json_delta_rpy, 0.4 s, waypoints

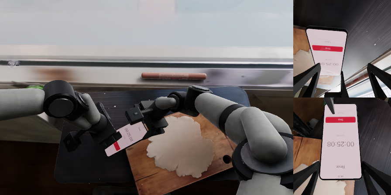R 368 -91 113, -34 56 -75, 86 50 -1, 75. L 349 5 155, 13 -14 -98, 81 59 3, 83. Camera 170 -152 750, 45 6 -89, 5 -100 -5

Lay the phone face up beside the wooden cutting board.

{"right": {"position": {"x": 0.7, "y": -67.5, "z": -4.5}, "rotation": {"roll": 0.3, "pitch": -0.2, "yaw": -16.6}, "grip": 0.38}, "left": {"position": {"x": 58.2, "y": 113.7, "z": -15.4}, "rotation": {"roll": 1.0, "pitch": -5.5, "yaw": 21.8}, "grip": 0.75}}
